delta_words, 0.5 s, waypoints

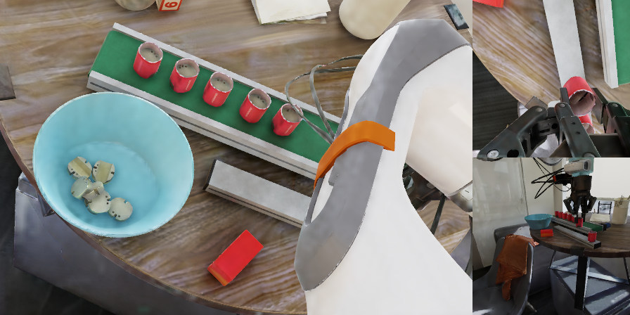R 380 618 287, -1 100 0, 47 0 88, 30. Camera 711, 28 85 45, 95 -31 0

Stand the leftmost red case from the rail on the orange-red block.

R left 117 up 4 near 41 ccw 16 tipright 1 close 30
